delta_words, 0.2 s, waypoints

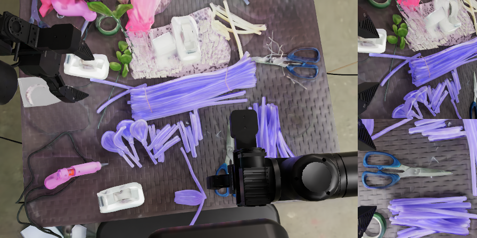R 135 1016 47, 0 100 0, 100 0 5, 93. L -204 974 277, 42 91 -5, -12 0 -99, 78. Camera 1055, 0 98 18, 100 0 0

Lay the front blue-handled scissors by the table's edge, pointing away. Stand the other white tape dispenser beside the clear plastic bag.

R left 9 down 2 away 2 tipaway 0 open 1 L left 6 down 1 away 22 tipaway 0 open 1
